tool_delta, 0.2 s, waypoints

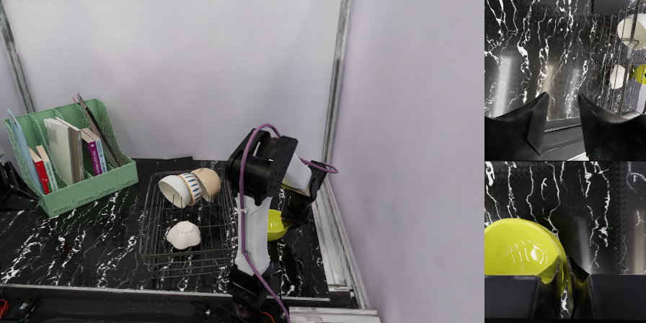R 138 687 849, -9 80 59, 96 23 -16, 7. L -570 550 780, 38 64 66, 76 -63 17, 39. Camera 732, 0 48 88, 100 0 0

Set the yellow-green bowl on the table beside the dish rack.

R502500501501501497493 L500500500500500500499
